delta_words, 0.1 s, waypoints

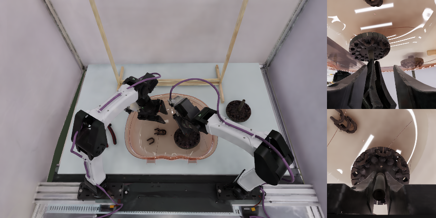R 65 855 420, -26 85 45, 84 -4 55, 15. L -32 818 457, 31 95 -5, 21 -2 98, 43. Camera 976, -3 85 52, 100 4 0

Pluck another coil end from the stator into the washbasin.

R left 9 up 29 away 13 tipaway 4 tipleft 4 close 15 L right 2 down 3 near 2 tipnear 1 open 1
